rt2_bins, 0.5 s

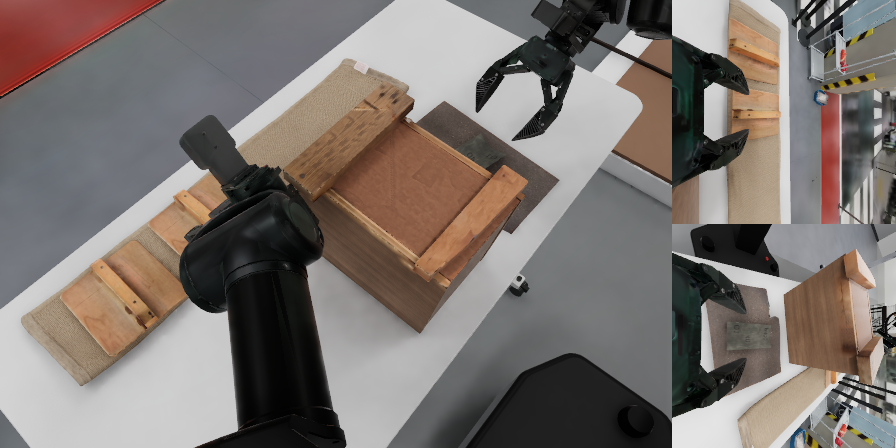R 458 -254 76, 11 68 -72, 99 -16 0, 83. L 662 202 103, 66 1 -75, 1 -100 0, 69. Camera 234 389 780, 36 -38 -85, -73 -68 0

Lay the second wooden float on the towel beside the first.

0 128 128 128 128 128 128 32 105 133 148 128 128 128 68
